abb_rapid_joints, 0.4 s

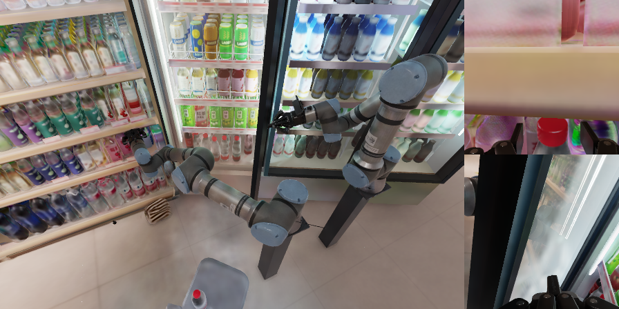R joints 96 -86 148 -203 -35 -52, 357 146 437, 36 87 -35, 92 -26 31, 0. L joints 120 3 26 -197 -114 5, 882 780 211, 98 9 -19, 9 -100 0, 60. Camera -378 680 1166, 63 -29 -72, -42 -91 0
T_ROB_R: MoveAbsJ [96.3,-86.4,147.5,-203.3,-35.0,-51.9], vmax, fine, tool0;
T_ROB_R: g_MoveTo 0.3;
T_ROB_L: MoveAbsJ [119.7,2.7,26.2,-196.9,-113.6,4.6], vmax, fine, tool0;
T_ROB_L: g_MoveTo 59.7;

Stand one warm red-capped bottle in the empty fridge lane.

T_ROB_L: MoveAbsJ [119.5,5.1,20.9,-193.9,-113.4,4.7], vmax, fine, tool0;
T_ROB_L: g_MoveTo 10.1;
